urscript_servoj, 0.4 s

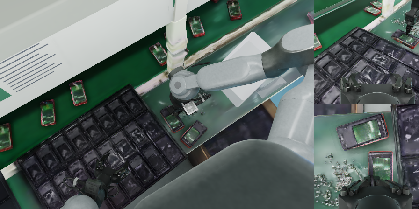R joints 25 32 -97 106 -37 27 -50, 357 -253 28, 0 0 -100, -1 100 0, 8. L joints 6 -27 79 -129 -64 17 -32, 305 47 113, 47 -53 -71, -74 -67 0, 74. Camera 114 -9 1080, 29 -17 -94, -51 -86 0
servoj([0.4396, 0.5659, -1.6895, 1.8492, -0.6393, 0.4628, -0.8675]) # right
rq_move(231) # right
servoj([0.1097, -0.4731, 1.3737, -2.2563, -1.1094, 0.3000, -0.5536]) # left
rq_move(43) # left

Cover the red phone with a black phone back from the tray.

servoj([0.4918, 0.5321, -1.6828, 1.8902, -0.6028, 0.4935, -0.9022]) # right
rq_move(189) # right
rq_move(38) # left
